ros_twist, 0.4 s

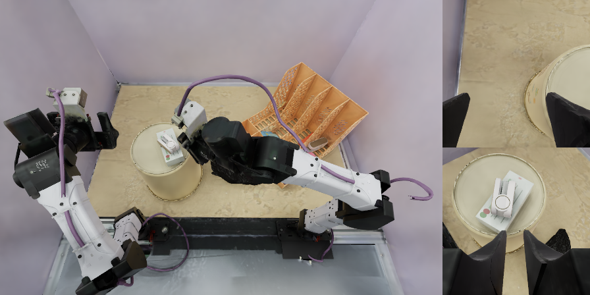R 174 97 370, 57 73 -37, 81 -58 8, 20. L 225 362 339, 86 0 -51, 0 -100 1, 87. Camera -110 11 857, 48 -1 -88, 0 -100 1

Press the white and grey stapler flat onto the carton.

right_twist: {linear: {x: -0.012, y: -0.025, z: 0.003}, angular: {x: 0.00, y: 0.00, z: 0.00}}
right_gripper: {position: 0.019}
left_twist: {linear: {x: 0.000, y: 0.000, z: 0.000}, angular: {x: 0.00, y: 0.00, z: 0.00}}
left_gripper: {position: 0.088}
